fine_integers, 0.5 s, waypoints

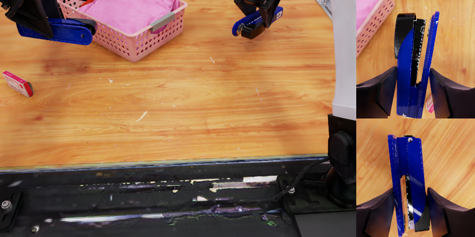R 444 -273 73, 23 -54 -81, -81 -56 15, 47. L 336 191 133, -6 -69 -72, -100 7 2, 47. Camera -218 -27 437, 68 -4 -74, -6 -100 0
44366,-27300,7287,23855,-11757,6451,4719,33559,19137,13279,17043,-18124,6691,4662

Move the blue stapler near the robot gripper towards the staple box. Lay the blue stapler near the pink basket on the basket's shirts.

41348,-26444,9435,23447,-6385,7051,3604,33071,18427,19672,20747,-14607,8616,3596
